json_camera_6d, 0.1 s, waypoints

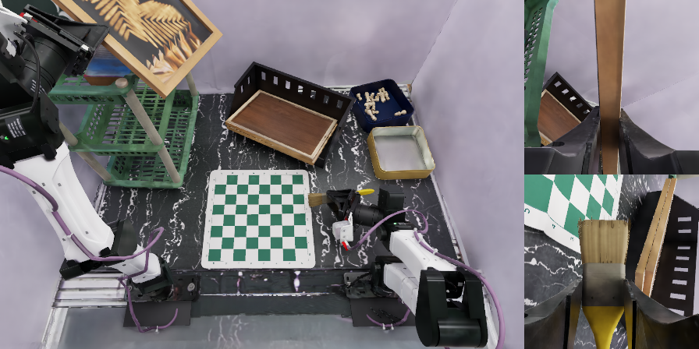R 202 77 951, -87 -14 48, -16 -82 -54, 37. L -290 -253 559, 18 -86 47, 62 -27 -74, 14. Camera 948, -2 -50 -86
{"right": {"position": [0.202, 0.077, 0.951], "rotation": [-0.471, 0.548, -0.691, -0.161, -0.824, -0.543], "gripper": 0.037}, "left": {"position": [-0.290, -0.253, 0.559], "rotation": [-0.765, -0.424, -0.484, 0.618, -0.273, -0.738], "gripper": 0.014}}

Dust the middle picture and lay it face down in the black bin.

{"right": {"position": [0.203, 0.078, 0.951], "rotation": [-0.466, 0.553, -0.690, -0.171, -0.822, -0.544], "gripper": 0.000}, "left": {"position": [-0.246, -0.219, 0.580], "rotation": [-0.730, -0.528, -0.433, 0.633, -0.284, -0.720], "gripper": 0.000}}
